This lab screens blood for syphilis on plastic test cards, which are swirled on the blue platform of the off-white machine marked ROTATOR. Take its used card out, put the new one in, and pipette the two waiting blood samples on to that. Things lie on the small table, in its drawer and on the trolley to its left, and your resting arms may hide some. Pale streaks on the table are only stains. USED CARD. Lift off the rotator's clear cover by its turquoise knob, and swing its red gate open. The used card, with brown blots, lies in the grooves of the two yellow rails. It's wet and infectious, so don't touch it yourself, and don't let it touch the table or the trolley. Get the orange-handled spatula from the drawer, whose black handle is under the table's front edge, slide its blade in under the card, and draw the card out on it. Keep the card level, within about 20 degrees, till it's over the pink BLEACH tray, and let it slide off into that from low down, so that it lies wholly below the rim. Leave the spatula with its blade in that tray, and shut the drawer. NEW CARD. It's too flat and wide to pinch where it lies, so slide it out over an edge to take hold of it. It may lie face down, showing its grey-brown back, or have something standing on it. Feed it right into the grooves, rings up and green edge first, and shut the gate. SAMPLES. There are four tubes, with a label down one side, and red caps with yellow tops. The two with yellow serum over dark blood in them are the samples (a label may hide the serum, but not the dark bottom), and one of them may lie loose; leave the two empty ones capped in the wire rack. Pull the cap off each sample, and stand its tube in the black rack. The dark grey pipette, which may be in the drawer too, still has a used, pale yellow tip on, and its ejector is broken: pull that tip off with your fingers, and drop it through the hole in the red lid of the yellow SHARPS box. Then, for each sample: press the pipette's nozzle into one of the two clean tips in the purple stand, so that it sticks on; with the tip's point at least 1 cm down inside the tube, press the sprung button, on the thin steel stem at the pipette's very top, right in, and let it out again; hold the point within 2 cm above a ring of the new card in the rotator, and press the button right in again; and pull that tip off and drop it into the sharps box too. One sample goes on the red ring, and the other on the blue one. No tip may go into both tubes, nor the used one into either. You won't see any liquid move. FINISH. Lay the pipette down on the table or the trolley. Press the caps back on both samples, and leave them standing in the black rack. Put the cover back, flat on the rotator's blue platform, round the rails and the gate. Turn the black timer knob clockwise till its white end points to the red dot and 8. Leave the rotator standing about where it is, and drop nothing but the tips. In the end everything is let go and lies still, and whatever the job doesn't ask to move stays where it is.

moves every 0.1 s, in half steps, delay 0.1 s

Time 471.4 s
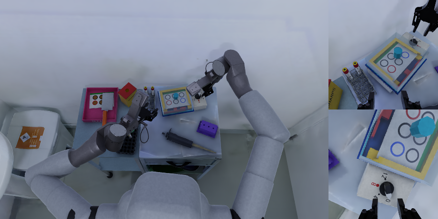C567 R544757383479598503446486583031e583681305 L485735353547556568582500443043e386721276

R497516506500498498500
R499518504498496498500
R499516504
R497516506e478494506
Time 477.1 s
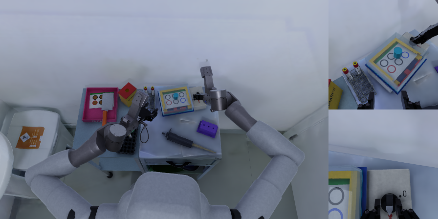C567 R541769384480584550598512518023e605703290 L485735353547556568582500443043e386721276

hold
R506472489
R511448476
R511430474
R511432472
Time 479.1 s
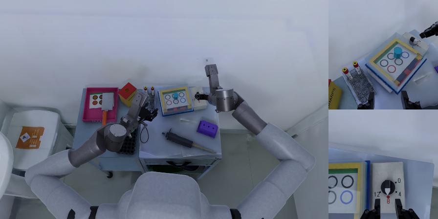C567 R544756378480584551598513518023e610699285 L485735353547556568582500443043e386721276

done
